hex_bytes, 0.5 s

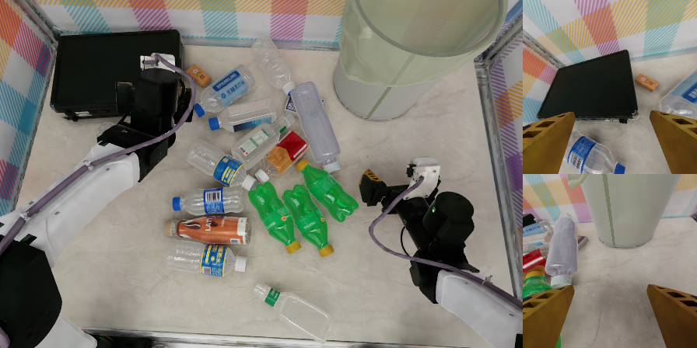R 276 680 218, -16 43 89, 99 11 13, 93. L -221 618 379, -26 55 80, 95 31 10, 93. Camera 753, 0 95 30, 100 0 0

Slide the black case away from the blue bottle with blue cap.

800800800800800800000873944A1193C75E919000
